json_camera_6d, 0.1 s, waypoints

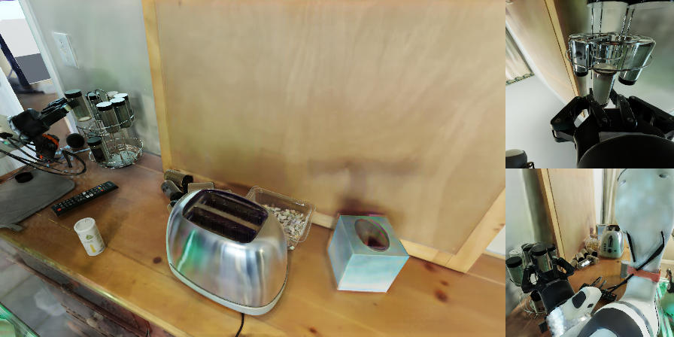R -550 -211 761, 84 -53 12, -44 -52 73, 42. Camera 536, 5 -82 -57
{"arm": {"position": [-0.550, -0.211, 0.761], "rotation": [0.329, 0.665, 0.671, -0.436, -0.523, 0.732], "gripper": 0.042}}

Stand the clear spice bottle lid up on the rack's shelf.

{"arm": {"position": [-0.550, -0.200, 0.769], "rotation": [0.326, 0.664, 0.673, -0.435, -0.527, 0.730], "gripper": 0.003}}
